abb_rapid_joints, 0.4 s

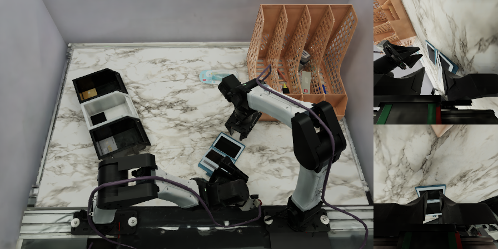R joints 31 107 76 -57 14 66, 293 -144 50, 13 -18 -97, -61 -79 6, 34. L joints -84 110 52 11 -39 58, 172 -90 49, 68 -48 -56, -45 34 -83, 50. Camera -170 43 955, 49 0 -87, -1 -100 0
T_ROB_R: MoveAbsJ [30.6,107.4,76.4,-57.2,13.9,66.1], vmax, fine, tool0;
T_ROB_R: g_MoveTo 34.0;
T_ROB_L: MoveAbsJ [-84.4,109.5,52.1,11.5,-38.7,57.6], vmax, fine, tool0;
T_ROB_L: g_MoveTo 49.5;

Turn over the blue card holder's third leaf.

T_ROB_R: MoveAbsJ [29.1,106.2,79.1,-57.6,13.4,63.3], vmax, fine, tool0;
T_ROB_L: MoveAbsJ [-81.5,108.7,57.9,6.6,-36.7,60.3], vmax, fine, tool0;
T_ROB_L: g_MoveTo 50.2;
